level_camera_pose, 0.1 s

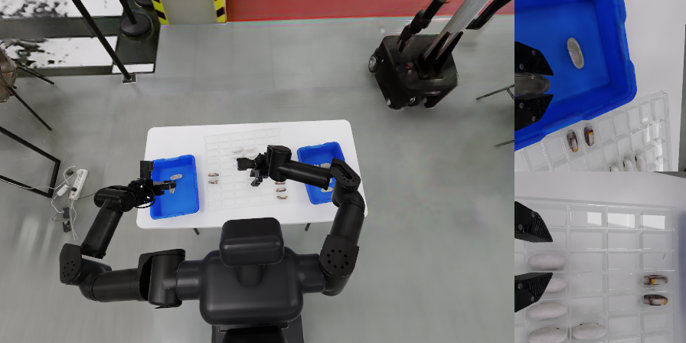R -23 1210 435, -30 95 -3, -10 0 99, 37. L -416 1186 408, 26 85 46, 96 -21 -16, 22. Camera 1328, 0 93 37, 100 0 0
R494803359470595497490500599037 L396796352526585546596479484022

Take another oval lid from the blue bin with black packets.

R494796358456590497492499600037 L402791349537578550592475471011
